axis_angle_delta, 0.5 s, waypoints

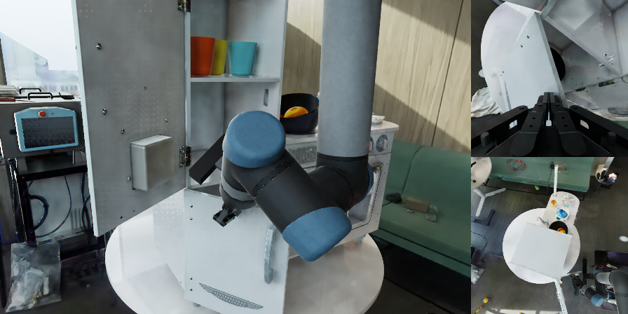R 538 -6 354, 49 -54 -68, -11 -82 56, 1. Camera 175 471 638, 59 -76 -28, -78 -62 3

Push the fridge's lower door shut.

position: -0.1 -3.9 -1.0; rotation: -0.30 -0.31 0.90 4.9; gripper: 0.0
